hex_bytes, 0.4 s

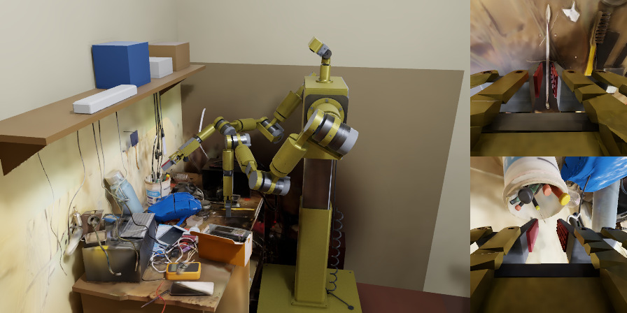R -342 737 1872, -76 55 -35, 28 -20 -94, 29. L -31 906 1718, 0 100 -1, 5 1 100, 13. Camera 928, 0 34 94, 100 0 0

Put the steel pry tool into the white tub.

800800800800800800A307F17FC83C800800800D63
